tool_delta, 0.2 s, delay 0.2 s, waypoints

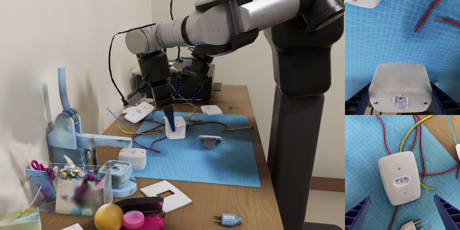R 48 349 1225, -43 85 -30, -66 -8 74, 88. L -6 366 963, 20 98 4, -16 -1 99, 79. Camera 481, 0 33 94, 100 0 0

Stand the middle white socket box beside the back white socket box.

R479547497499486495499 L523465512504500514459
